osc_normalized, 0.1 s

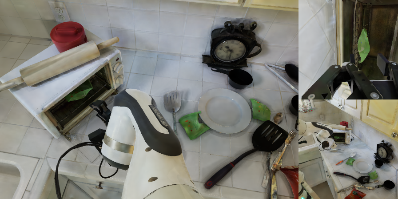R 630 194 129, 72 56 -41, 31 27 91, 44. Camera 212 84 786, 54 -10 -84, -19 -98 -1

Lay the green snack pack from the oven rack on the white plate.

[0.025, 0.001, -0.001, 0.015, -0.008, -0.009, -0.02]
